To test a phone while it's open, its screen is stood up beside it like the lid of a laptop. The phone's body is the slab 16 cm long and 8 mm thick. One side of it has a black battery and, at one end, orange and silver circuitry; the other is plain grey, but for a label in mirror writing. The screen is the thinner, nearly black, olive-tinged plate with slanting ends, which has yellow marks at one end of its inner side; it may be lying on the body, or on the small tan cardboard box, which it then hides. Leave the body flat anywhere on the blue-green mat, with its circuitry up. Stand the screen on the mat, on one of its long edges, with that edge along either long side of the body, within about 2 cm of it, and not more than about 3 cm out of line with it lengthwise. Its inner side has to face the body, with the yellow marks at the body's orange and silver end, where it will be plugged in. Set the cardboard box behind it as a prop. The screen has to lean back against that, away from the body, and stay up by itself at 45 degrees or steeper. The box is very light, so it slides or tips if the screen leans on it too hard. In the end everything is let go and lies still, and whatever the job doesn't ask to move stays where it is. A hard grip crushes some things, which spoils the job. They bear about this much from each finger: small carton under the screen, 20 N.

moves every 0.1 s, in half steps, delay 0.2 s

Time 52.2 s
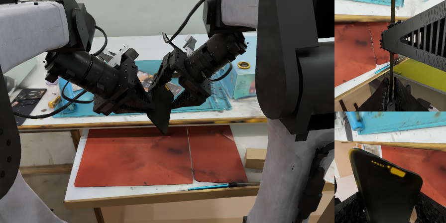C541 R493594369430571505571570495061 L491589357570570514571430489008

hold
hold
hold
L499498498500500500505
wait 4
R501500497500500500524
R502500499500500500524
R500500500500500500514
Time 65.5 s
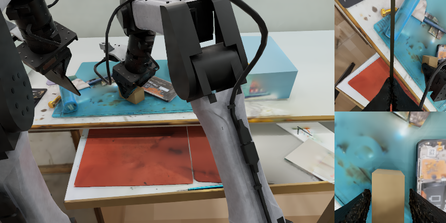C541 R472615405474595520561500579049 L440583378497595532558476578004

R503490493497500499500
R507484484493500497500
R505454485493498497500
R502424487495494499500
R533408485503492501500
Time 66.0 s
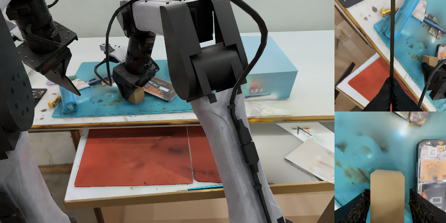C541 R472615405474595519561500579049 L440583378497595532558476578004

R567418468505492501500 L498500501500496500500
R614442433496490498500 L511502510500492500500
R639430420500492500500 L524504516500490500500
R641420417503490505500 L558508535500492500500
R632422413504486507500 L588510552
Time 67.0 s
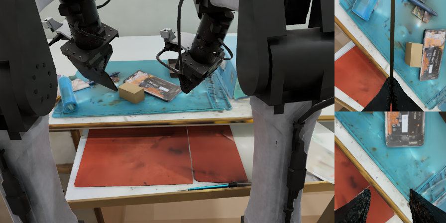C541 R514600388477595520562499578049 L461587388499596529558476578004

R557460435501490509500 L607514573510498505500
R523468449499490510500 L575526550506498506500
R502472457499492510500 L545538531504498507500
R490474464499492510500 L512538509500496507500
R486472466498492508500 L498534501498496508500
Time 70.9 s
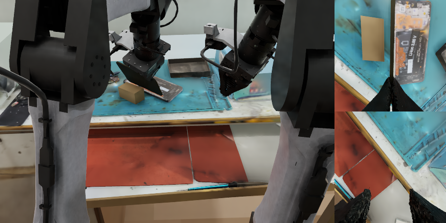C541 R531593376473594521561500579049 L484603402496595531559477577004

L495506503
L494502501
L494498501
L494494501
L494494501
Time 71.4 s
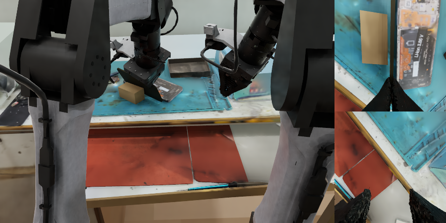C541 R531593376473594520561500579049 L484607402496595530559478578004

L493494500
L496490500
L498486501
L499484503
L498484501
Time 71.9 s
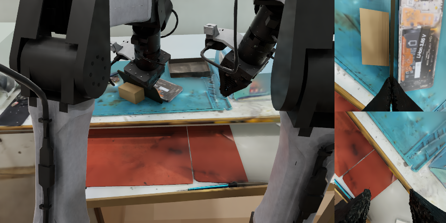C541 R531593376473594520561500579049 L484608401496595531559478578004

L498486501
L498492501
hold
hold
hold
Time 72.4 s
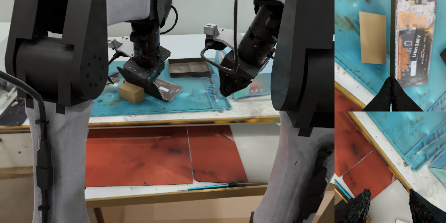C541 R531593376473594520561500579049 L485606402497594533559475577004

L497504499
L497506502
L496510500
L497514499
L499516498
L502514499
L504512502
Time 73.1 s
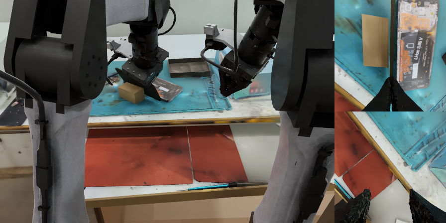C541 R531593376473594520561500579049 L483607402496595532558476578004

L503512501
L503514501
L503516501
L503514501
L500500500
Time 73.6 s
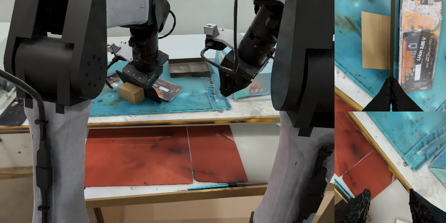C541 R531593376473594520561500579049 L483609402496594533558476578004

hold
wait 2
L500500500500500500514
L500500500500500500505
hold
hold
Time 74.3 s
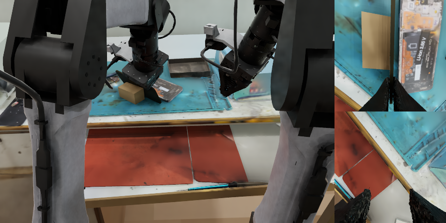C541 R531593376473594520561500579049 L483609402496594533558475578009

hold
hold
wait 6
L502500499500500500530
L500500500500500500530
L502500499500500500517
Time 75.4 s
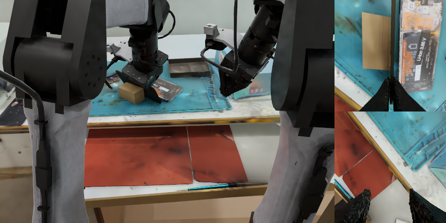C541 R531593376473594520561500579049 L483609402496594533558475578013

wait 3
L502498499
L501494497
L501490497
L500486496
L500478493
L501470490
L501460486
L501452483
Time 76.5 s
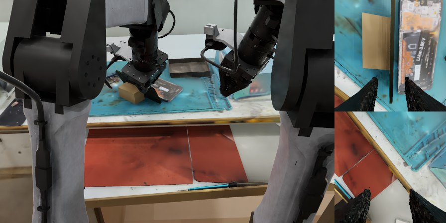C541 R531593376473594520561500579049 L483608402496594533558475578036

L502436476
L504426467
L504442472
L503466475
L501490478492500502500
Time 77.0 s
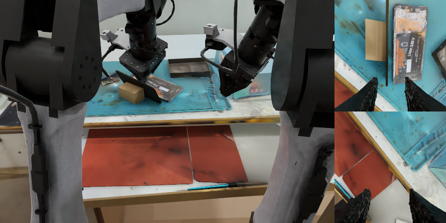C541 R531593376473594520561500579049 L483598401497593536557472577036

L500502481492500502500
L501500486492500502500
L502500487494500501500
L501498490
L501500495
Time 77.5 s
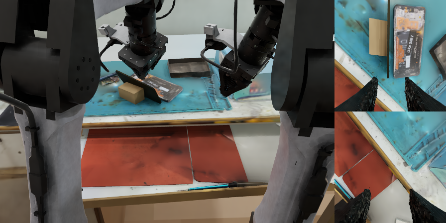C541 R531593376473594520561500579049 L483596399497594535557473577036

hold
hold
hold
hold
hold
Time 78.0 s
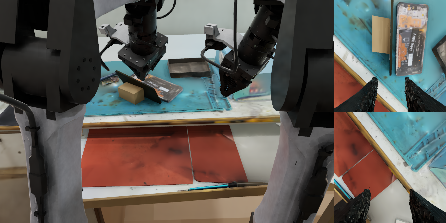C541 R531593376473594520561500579049 L483596398497594533557475578036

hold
hold
hold
hold
hold
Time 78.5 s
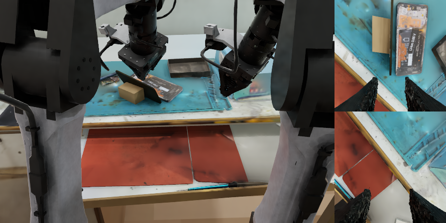C541 R531593376473594520561500579049 L483595398497594533557475578036

hold
hold
hold
hold
hold
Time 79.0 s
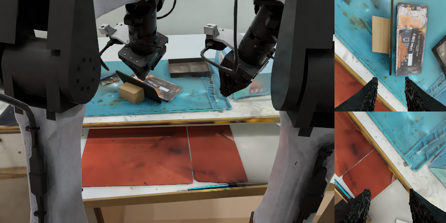C541 R531593376473594520561500579049 L483595398497594533557475578036

done
